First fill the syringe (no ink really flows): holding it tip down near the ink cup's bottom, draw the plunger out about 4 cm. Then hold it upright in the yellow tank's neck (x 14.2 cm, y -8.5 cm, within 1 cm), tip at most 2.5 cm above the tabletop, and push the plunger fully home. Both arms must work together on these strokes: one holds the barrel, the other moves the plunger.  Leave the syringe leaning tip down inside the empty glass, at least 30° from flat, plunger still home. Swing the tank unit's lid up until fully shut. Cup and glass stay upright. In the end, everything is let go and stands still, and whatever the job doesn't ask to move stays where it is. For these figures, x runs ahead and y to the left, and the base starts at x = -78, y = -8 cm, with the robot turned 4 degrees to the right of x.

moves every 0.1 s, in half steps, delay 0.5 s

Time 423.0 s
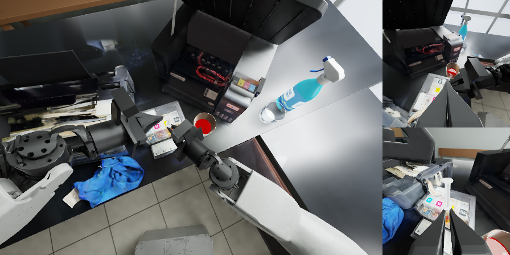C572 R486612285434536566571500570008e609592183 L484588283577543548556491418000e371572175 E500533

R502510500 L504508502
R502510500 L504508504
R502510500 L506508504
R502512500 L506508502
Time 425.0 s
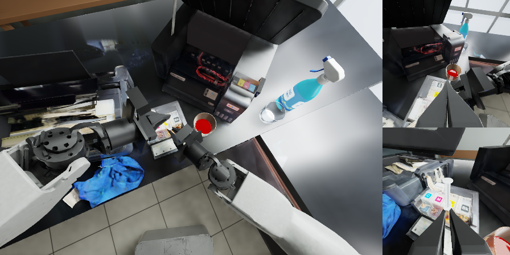C572 R486618284433533567571501571008e608595182 L488591285576543548556491418000e375574178 E500533

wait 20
L500506500
R502504500 L500508500
L500514500
L500520500
L500518500
L500518500
L500516500
L500516500
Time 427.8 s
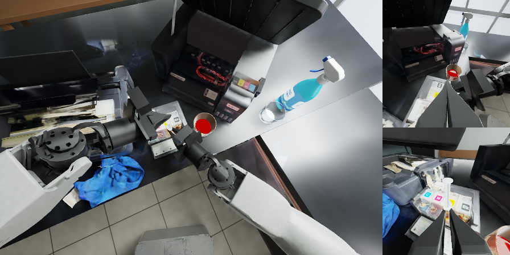C572 R486618284433533567571501571008e608596181 L488592286577543548556491418000e375574178 E500533

L500518498
L500520500
L500518500
L500520500
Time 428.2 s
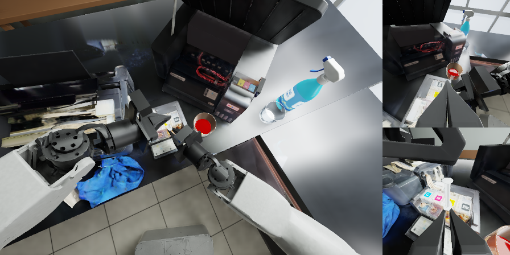C572 R486618284433533567571501571008e608596181 L488595286576543548556491418000e375575178 E500533

L502518498
L502516498
L502520496
L500524496
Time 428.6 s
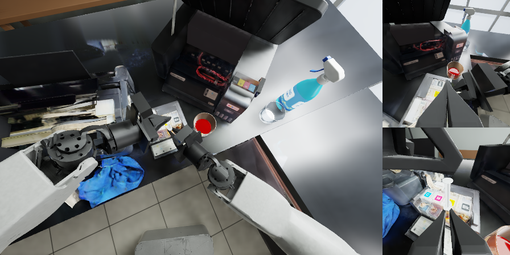C572 R486618284433533567571501571008e608596181 L488598286576543548557491418000e376576177 E500533

L500526496
L500526496
L500524498e502522496
L502524498e502522496
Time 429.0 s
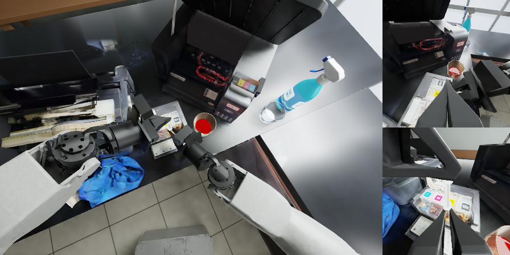C572 R486619284433534567571501571008e608596181 L488599286576543548557491418000e376577177 E500533

L500530496
L500526496
L500522496
L500524496
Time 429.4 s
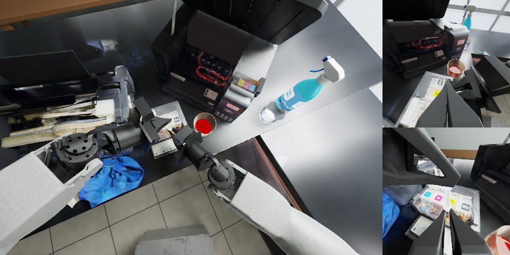C572 R486619284433534567571501571008e608596181 L488602286577542548556492418000e376579177 E500533

L500526496
L500526496
L500526496
L500526498
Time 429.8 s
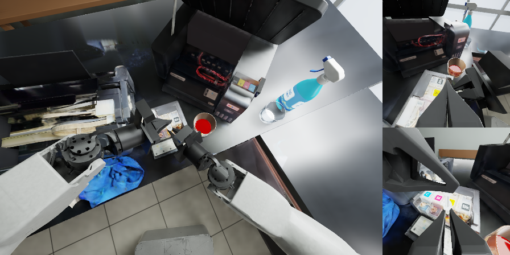C572 R486619284433534567571501571008e608596181 L489604286577542548556491418000e376580177 E500533

L500524498
L500524496
L500524496
L500524498
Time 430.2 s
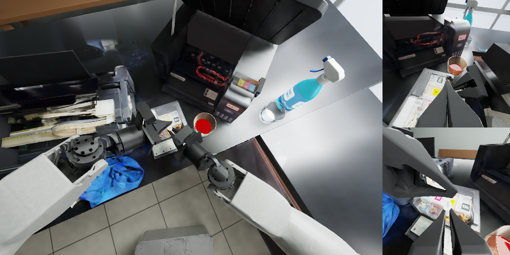C572 R486619284433534567571501571008e608596181 L489607286577542548557491418000e377582176 E500533

L500528496
L500532496
L500532496
L500534494
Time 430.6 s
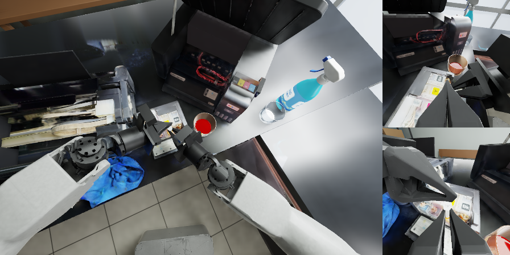C572 R486619284433534567571501571008e608596181 L489609286577542548556491418000e377582176 E500533

L500500500500500500500
L500500500
L500504498
L500504500
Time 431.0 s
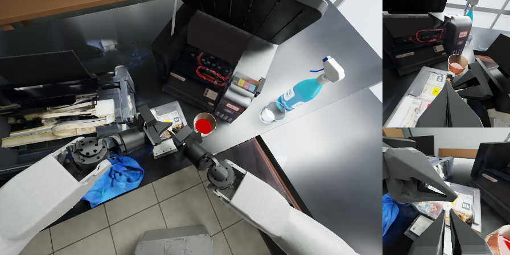C572 R486620284434534567571501570008e608596181 L489610286577541549556491418000e377583176 E500533

L500504500
L500500498
L500494498
L498490500
L498492500
R498500500 L500488500
R498496500 L500484500
R498496500 L500484500
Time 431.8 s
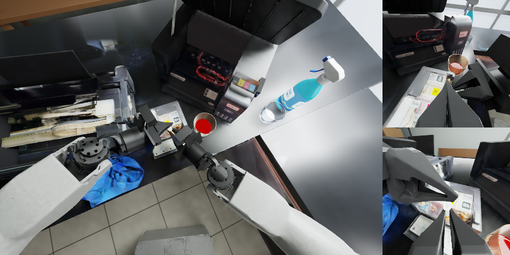C572 R486620284434534567571501570008e608596181 L489610286577541549556491418000e377583176 E500533

R500494500 L500482500
R500490502 L500482500
R502490502 L500482500
R500488502 L500480502
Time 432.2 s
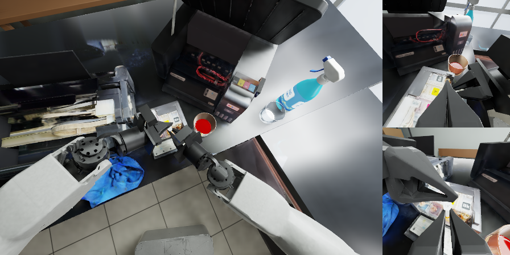C572 R486619284434534567571501570008e608596181 L489609286577542548556491418000e377583176 E500533

R500488502 L500480502
R500488500 L498482502
R502488502 L500480500
R502488502 L500480500
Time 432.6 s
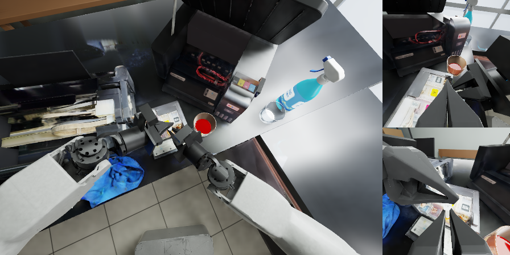C572 R486617284434534567571500570008e608595182 L490608286577542548556491418000e377582177 E500533

R502490502 L498482500
R502492502 L498482502
R502494502 L496482502
R502496502 L498484502
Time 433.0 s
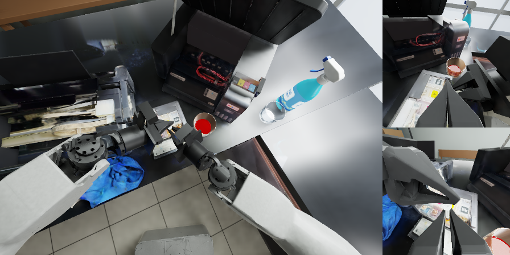C572 R486614284433534567571501571008e608594182 L490604286577542548556491418000e377581177 E500533

L498484502e500506498
R504504504 L498484502e500506498
R504508504 L500488500
R504508502 L500504496
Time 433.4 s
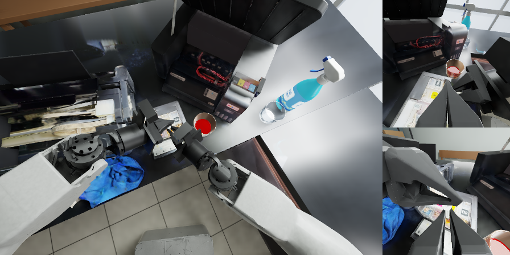C572 R485612284433533566571501571008e608594182 L490602286577542548556491418000e377580177 E500533

R502506502 L498508496
R500504502
R502504500
R500504500
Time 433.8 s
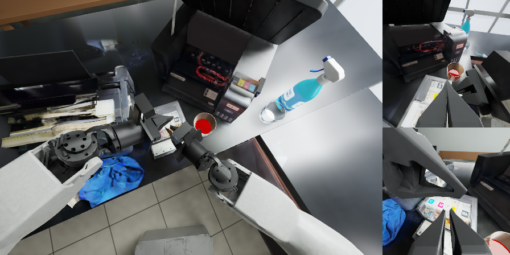C572 R485611284433533566570501571008e608593183 L490598287577541549556492418000e377580177 E500533

R500506500
R500504500
hold
hold
R500504500
